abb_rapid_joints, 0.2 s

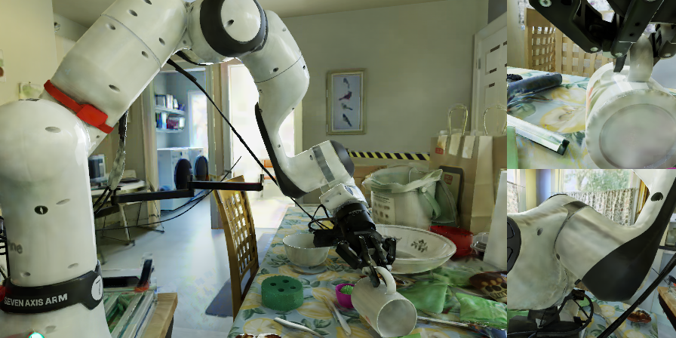R joints 20 39 9 -104 -54 103 147, 554 101 97, 6 -79 -61, -100 -8 0, 18. Camera 269 -479 375, 7 99 -9, 100 -7 -3
MoveAbsJ [20.5,39.4,9.3,-103.5,-54.1,102.6,147.1], vmax, fine, tool0;
g_MoveTo 17.7;

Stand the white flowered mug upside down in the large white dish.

MoveAbsJ [19.8,37.8,9.7,-104.5,-53.7,103.7,146.2], vmax, fine, tool0;
g_MoveTo 0.3;
